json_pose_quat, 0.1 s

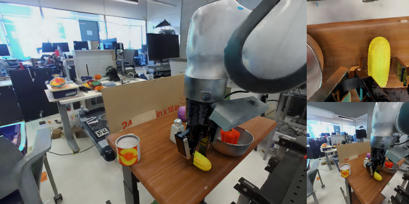R 465 154 19, 1 1 -100, 1 100 1, 48. Camera 266 426 293, 77 -54 -34, -57 -82 -1
{"arm": {"position": [0.465, 0.154, 0.019], "rotation": [0.004, 0.006, 1.000, 0.003], "gripper": 0.048}}

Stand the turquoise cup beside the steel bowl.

{"arm": {"position": [0.463, 0.153, 0.019], "rotation": [0.001, 0.004, 1.000, 0.003], "gripper": 0.049}}
